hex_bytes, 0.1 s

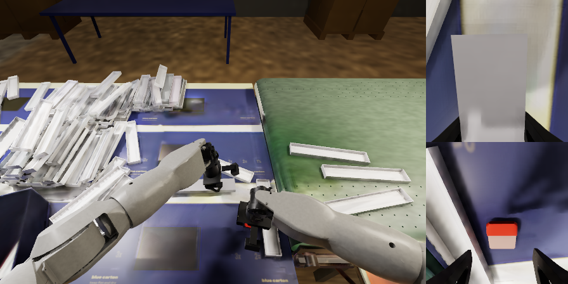R 134 723 304, 4 99 16, -98 1 20, 59. L 13 751 471, 22 98 0, 0 0 -100, 55. Base. Camera 786, 0 73 69, 100 0 0

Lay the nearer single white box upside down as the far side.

81580E81B8008008005A37F8801820800800800726800800800
